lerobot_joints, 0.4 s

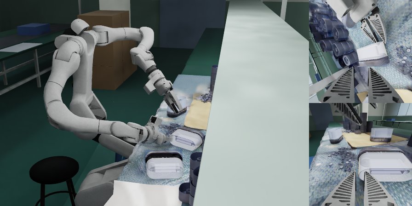R joints -97 -50 -6 -102 27 -9 47, 484 -132 36, 44 78 -45, 87 -49 0, 23. L joints -6 38 109 -138 17 57 -43, 524 -79 184, 59 -38 -71, -41 62 -67, 40. Camera 587 -1763 833, -10 93 -34, 99 11 0
{"right_j1.pos": -96.8, "right_j2.pos": -49.8, "right_j3.pos": -6.5, "right_j4.pos": -102.1, "right_j5.pos": 27.1, "right_j6.pos": -9.4, "right_j7.pos": 46.7, "right_grip.pos": 19, "left_j1.pos": -6.2, "left_j2.pos": 38.0, "left_j3.pos": 108.7, "left_j4.pos": -137.9, "left_j5.pos": 17.2, "left_j6.pos": 56.5, "left_j7.pos": -42.8, "left_grip.pos": 33}

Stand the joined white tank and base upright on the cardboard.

{"right_j1.pos": -94.8, "right_j2.pos": -48.8, "right_j3.pos": -8.4, "right_j4.pos": -101.7, "right_j5.pos": 26.1, "right_j6.pos": -10.3, "right_j7.pos": 46.0, "right_grip.pos": 21, "left_j1.pos": -6.2, "left_j2.pos": 38.0, "left_j3.pos": 108.7, "left_j4.pos": -137.9, "left_j5.pos": 17.2, "left_j6.pos": 56.5, "left_j7.pos": -42.8, "left_grip.pos": 33}
